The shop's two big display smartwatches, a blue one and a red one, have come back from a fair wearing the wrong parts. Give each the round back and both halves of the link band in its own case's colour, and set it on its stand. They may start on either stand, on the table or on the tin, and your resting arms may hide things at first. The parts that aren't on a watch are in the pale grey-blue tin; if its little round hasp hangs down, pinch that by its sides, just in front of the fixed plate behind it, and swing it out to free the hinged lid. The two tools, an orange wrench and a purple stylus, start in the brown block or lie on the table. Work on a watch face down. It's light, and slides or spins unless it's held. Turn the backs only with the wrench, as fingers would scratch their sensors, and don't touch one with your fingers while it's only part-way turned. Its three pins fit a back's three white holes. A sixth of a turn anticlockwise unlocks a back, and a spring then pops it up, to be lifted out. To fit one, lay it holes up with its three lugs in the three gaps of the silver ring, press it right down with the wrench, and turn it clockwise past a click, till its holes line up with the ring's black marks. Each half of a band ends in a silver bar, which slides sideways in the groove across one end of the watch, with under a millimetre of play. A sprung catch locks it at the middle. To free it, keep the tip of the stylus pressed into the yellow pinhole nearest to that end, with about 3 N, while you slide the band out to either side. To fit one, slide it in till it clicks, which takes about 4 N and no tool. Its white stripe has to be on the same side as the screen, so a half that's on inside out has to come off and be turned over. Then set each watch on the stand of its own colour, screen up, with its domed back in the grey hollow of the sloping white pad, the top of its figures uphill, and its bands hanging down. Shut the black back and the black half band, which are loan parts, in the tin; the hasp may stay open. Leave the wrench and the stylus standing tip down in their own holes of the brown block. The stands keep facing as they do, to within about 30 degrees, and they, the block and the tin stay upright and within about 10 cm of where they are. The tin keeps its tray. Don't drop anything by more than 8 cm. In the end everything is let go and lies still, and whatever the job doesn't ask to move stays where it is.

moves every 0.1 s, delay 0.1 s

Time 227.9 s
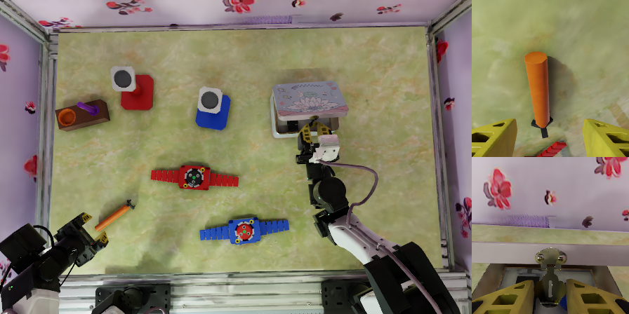C585 R551686287492511599600495508020 L412704218510593536441476578045

R495470498513495505500
R496472498512496505500
R496474499510497505500
R496478499509498504500
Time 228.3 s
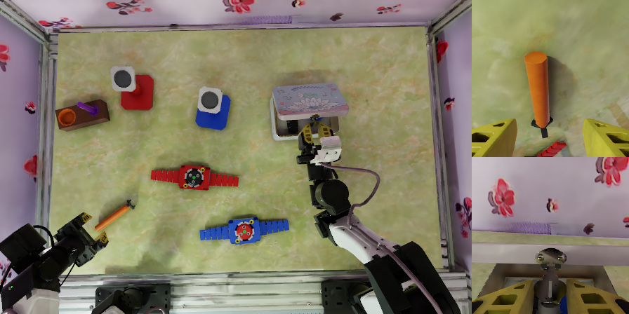C585 R551683286490506599599497510020 L412704218510593536441476578045

R497482499507498504500
R498486499505499503500
R499491499503500502500
R500496499
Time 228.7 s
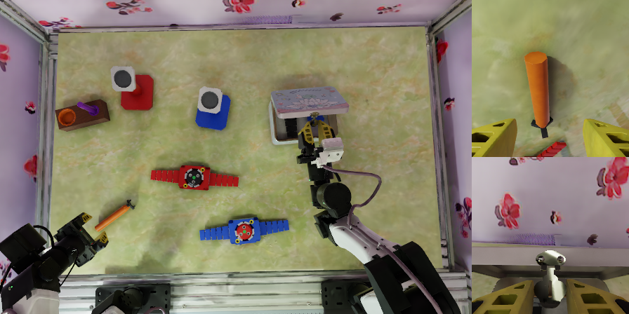C585 R550679286488500599599499512020 L412704218510593536441476578045

R500497500
hold
hold
R500510506493500499500
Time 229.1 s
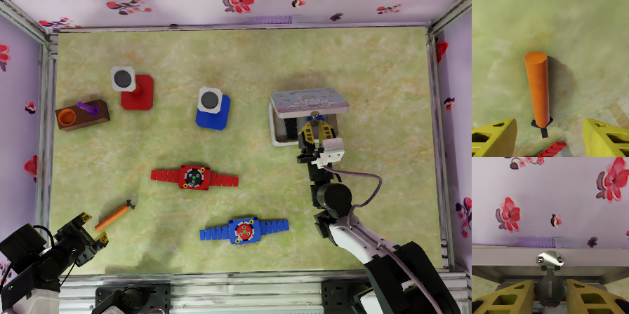C585 R550678286488499599599499512020 L412704218510593536441476578045

R500521511487500499500
R498516516482500498500
R499511521476500498500
R499508522472500497500
R499507521470500496500
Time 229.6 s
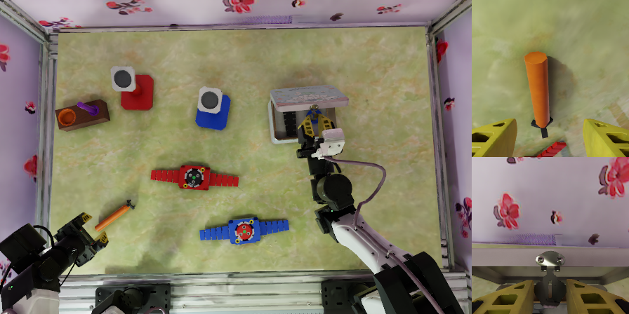C585 R549676291488507599599500512020 L412704218510593536441476578045

R500509521470500496500
R500511520469499496500
R500513518469499496500
R501514516469499495500
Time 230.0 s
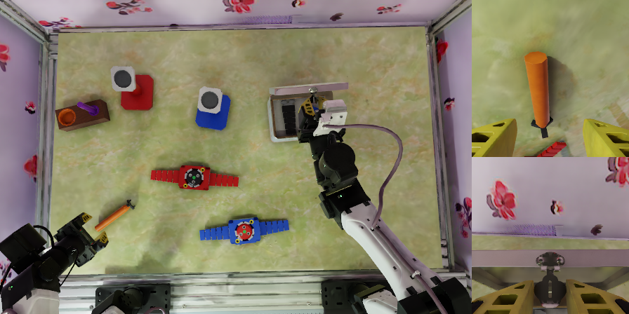C585 R548671299489527596599500511020 L412704218510593536441476578045

R501513517470500495500
R500514518472500496500
R501518516476500496500
R502519512479500497500
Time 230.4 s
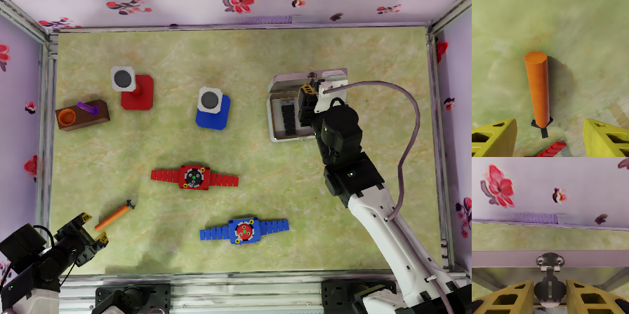C585 R547668306489546588599500513020 L412704218510593536441476578045

R503518509482501497500
R503515509484501497500
R503512508487501497500
R503510507489501498500
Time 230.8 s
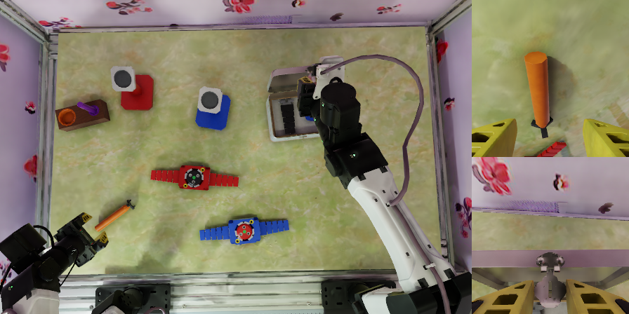C585 R546669310489557582599500513020 L412704218510593536441476578045

R504509507490501498500
R504508509490501498500
R504508509491501498500
R505508506493502498500
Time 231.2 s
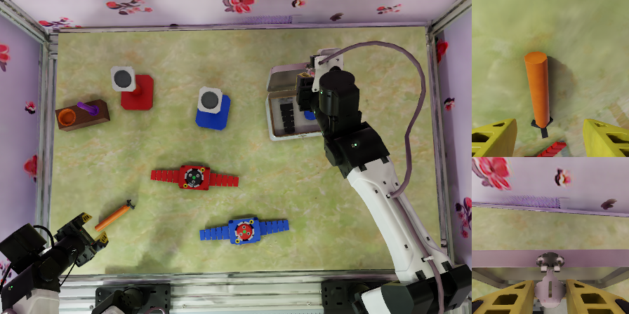C585 R545669312489562578599500514020 L412704218510593536441476578045

R505509503494502498500
R505510502494502498500
R505510502495502498500
R505510502495502499500
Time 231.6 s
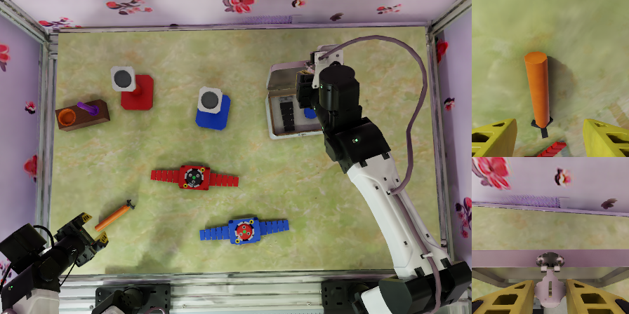C585 R545668313489563577599500514020 L412704218510593536441476578045

R505510502495501499500
R505510501496501499500
R505509500496501499500
R504508498497501499500
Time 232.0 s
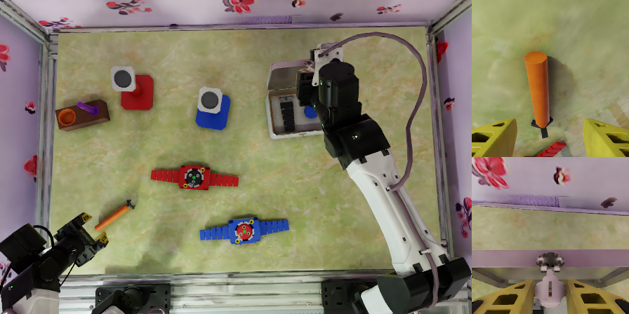C585 R546669314490564576599500513020 L412704218510593536441476578045

R503508498497501499500
R502507498
R502507498
R502507498
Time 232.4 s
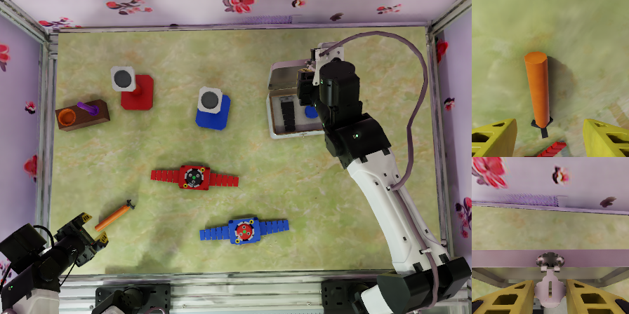C585 R546669314490564576599500513020 L412704218510593536441476578045

R502507498
R502507498
R502507498
R502507498
R502507498
R502507498
R502506498
R502506498498500499520
R502506498498500499520
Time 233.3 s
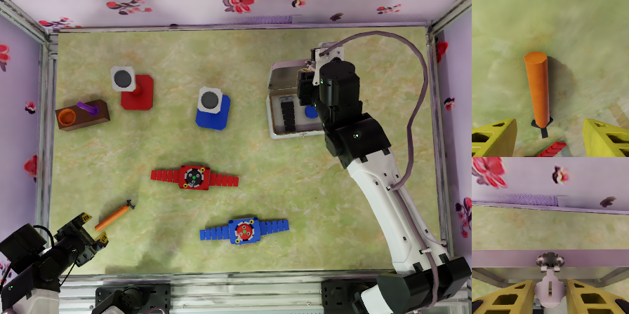C585 R546669314490565575599500512024 L412704218510593536441476578045

R501504498499500499512
R497499499
R495496499
R495496499
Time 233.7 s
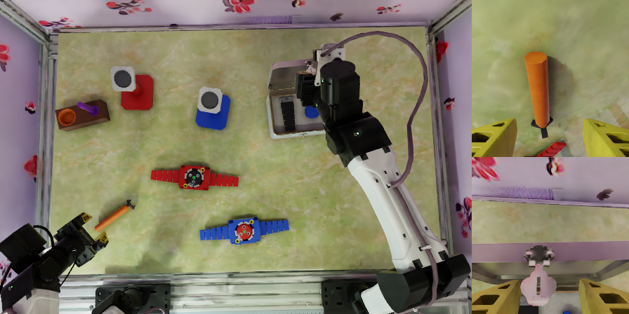C585 R548671313492567574599499511040 L412704218510593536441476578045

R494492492 L499506500498500498500
R494487484501498500500 L499511501495500497500
R495481479 L499516500493500495500
R496468476504498501500 L499516501493500495500
R497462481505498502500 L498510503496500497500
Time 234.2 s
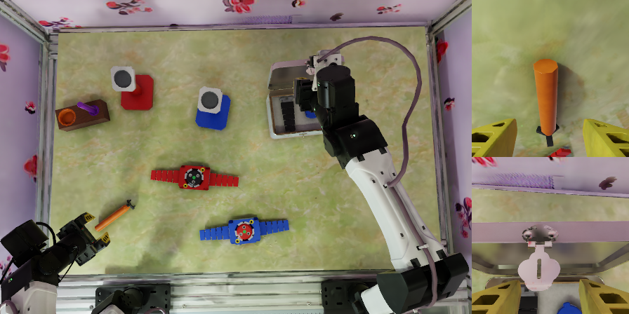C585 R548675310493570571599498512040 L412707217515594530440484579045

R498463487506499502500 L497510503496500497500
R497472493505499502500 L497511504496500497500
R497480494503499501500 L497510503497500498500
R497481494 L498510503497500498500
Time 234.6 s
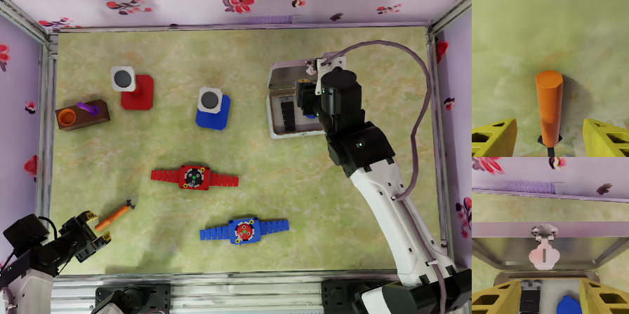C585 R548670308492568573599499512040 L412711218519595526440491579045

R496481495 L498509502497500498500
R496480495503499501500 L498509502497500497500
R496480495503499501500 L498509502497500497500
R497480496504499501500 L498508502497500497500
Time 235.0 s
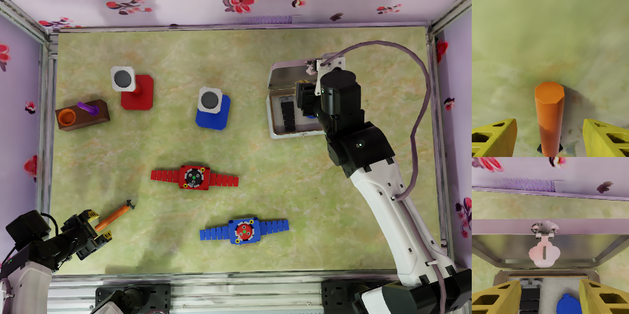C585 R548670307492569572599498512040 L412713218521595522439495579045

R498480498504500502500 L499509502496501497500
R499485500503500501500 L500509501496501497500
R500493501 L500507500497501498500
L501505500
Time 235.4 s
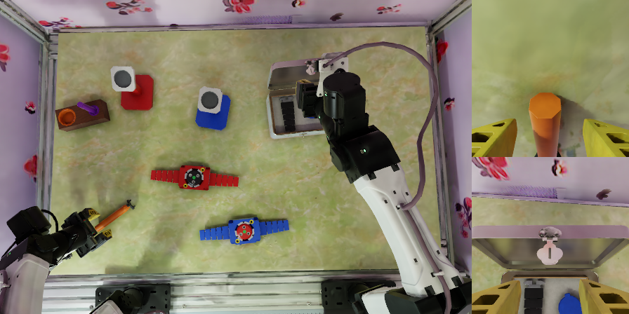C585 R547665306491566574599499513040 L412715218524595519439499579045

L501503500
R500502501 L501503500
R500502501 L501503500
R500502501 L501503500
R500502501 L500502500
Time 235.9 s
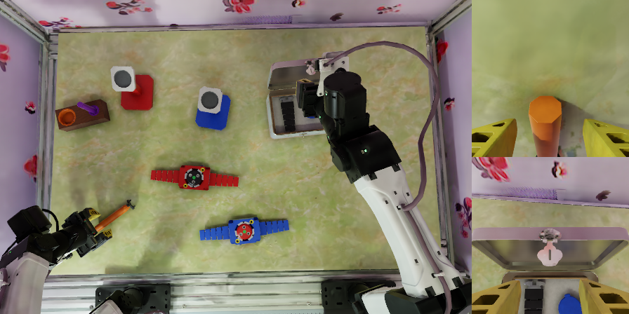C585 R547665306491566574599499513040 L412716218525595519439500579045

R500502501
R500503501
R500504501
R500504501
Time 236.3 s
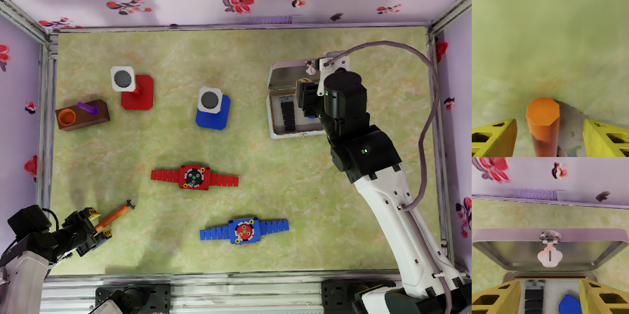C585 R547664307491566575599499513040 L411716218525595518439500580045

R500504501
R500504501
R500503501 L501501499500500499462
R500503501 L501500499500500500462
R500503501 L502501498499500499481
R500504500 L502501498499500499490
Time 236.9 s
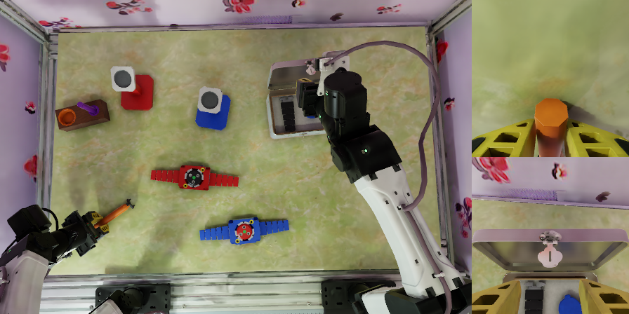C585 R547664307491566575599499513040 L411716219525595519440500580018

R500504500 L501500498499499499490
R500504500 L501500498499499500490
R500504500 L502500498
R500504500 L502500498
R500504500 L501500498
R500504500 L501500498
R500504500 L501490499505500503490
R500503500 L501480499509500507490
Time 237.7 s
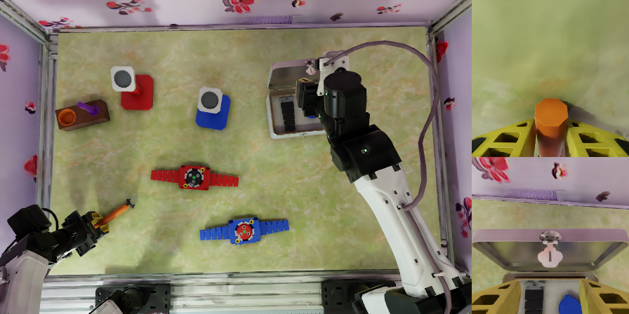C585 R547664307491566575599499513040 L411716219525595519440500580018

L501471499514500511490
L501468500516500513490
L501470499515500512490
L501472498514500511490
